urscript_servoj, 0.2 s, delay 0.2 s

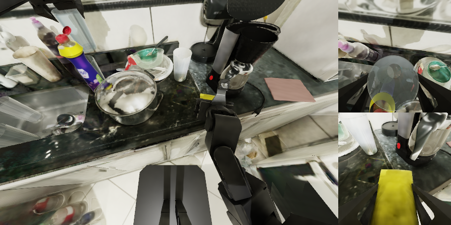R joints 2 3 31 -127 24 -33 76, 462 -135 228, 81 -14 -57, -17 -99 0, 73. L joints 91 -47 -83 81 76 56 -72, 712 384 423, 51 24 -82, 40 -92 -1, 83. Torso joints 12. Base. Camera 217 24 579, 51 0 -86, 0 -100 0
servoj([0.0380, 0.0499, 0.5335, -2.2180, 0.4232, -0.5801, 1.3334]) # right
rq_move(68) # right
servoj([1.5913, -0.8183, -1.4425, 1.4066, 1.3183, 0.9824, -1.2513]) # left
rq_move(42) # left
set_torso([0.012])
set_base([0.000, 0.000, 0.0000])

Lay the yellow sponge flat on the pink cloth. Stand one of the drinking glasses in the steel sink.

servoj([0.1366, 0.1181, 0.4342, -2.3120, 0.3246, -0.5550, 1.2924]) # right
rq_move(88) # right
servoj([1.6251, -0.9170, -1.4668, 1.4346, 1.3788, 0.9562, -1.2279]) # left
rq_move(76) # left
set_base([0.000, 0.000, 0.0007])
